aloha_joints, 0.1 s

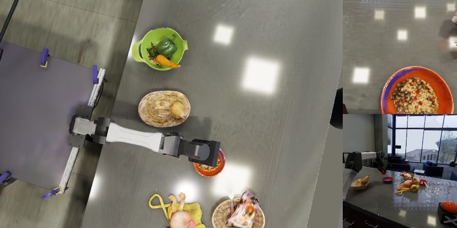R joints 1 127 127 -46 0 0, 561 9 132, 69 1 -73, 2 -100 0, 38. Camera 428 7 1439, -2 9 -100, 98 22 0
[0.014, 2.224, 2.218, -0.807, -0.006, -0.008, 0.51]

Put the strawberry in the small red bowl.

[-0.007, 2.329, 2.244, -0.740, 0.003, 0.010, 0.32]
